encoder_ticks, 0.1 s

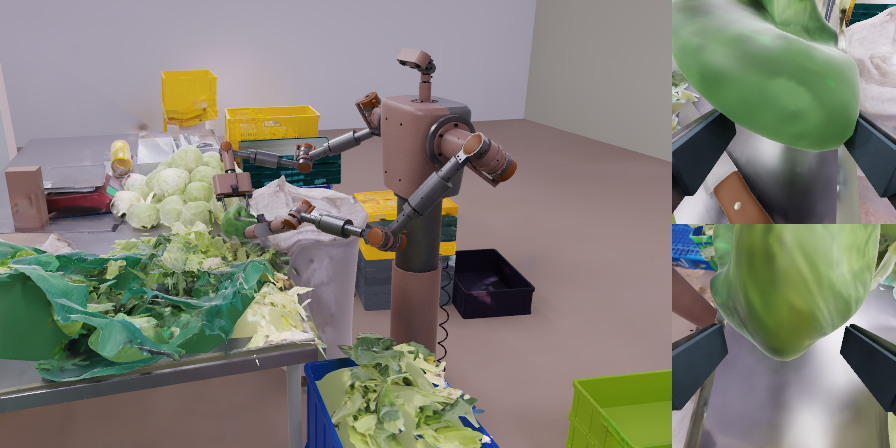R joints 149 -57 -102 -42 73 109 -93, 562 -421 87, 2 69 -73, 100 -4 0, 78. L joints -126 -108 154 -56 -55 26 33, 533 -241 63, 23 -89 -40, -97 -25 0, 69. Camera 942 1740 825, -32 -88 -34, -94 34 0
3742,1404,883,1569,2875,3285,993,78,616,820,3797,1406,1425,2342,2428,69

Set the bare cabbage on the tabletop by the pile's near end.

3760,1426,896,1526,2878,3315,1054,78,615,821,3799,1405,1440,2346,2408,68
